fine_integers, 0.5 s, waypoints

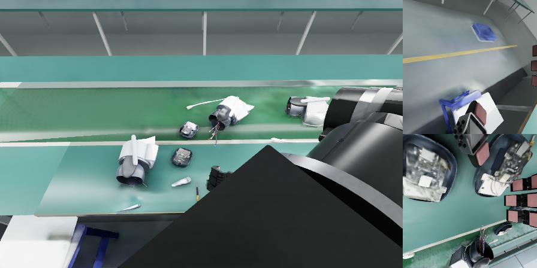R 286 -360 62, 22 58 -79, 97 -23 9, 78, tips -33 89 162, 1 177 200, -14 194 170, -11 214 142. L 462 513 226, 74 -14 -65, -16 -99 4, 117, tips -33 -92 163, 54 -218 212, 49 -244 186, 46 -262 154. Base. Head -40 52. Camera 97 -42 908, 48 -40 -78, -64 -77 1
28584,-35997,6206,-20885,-16977,-8041,7814,-3324,8861,16181,141,17746,20043,-1427,19354,16964,-1130,21385,14174,46225,51346,22595,27625,-1960,12611,11721,-3337,-9210,16269,5423,-21815,21184,4908,-24435,18631,4639,-26155,15352,0,0,0,-6999,9012

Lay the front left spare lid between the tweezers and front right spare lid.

28668,-35882,3014,-20893,-16939,-8046,7734,-3321,8866,16173,187,17751,20045,-1456,19326,16942,-1100,21372,14161,46228,51347,22588,27631,-1976,12596,11726,-3328,-9189,16326,5474,-21834,21193,4943,-24450,18638,4636,-26156,15353,-3,6,7,-6998,9008
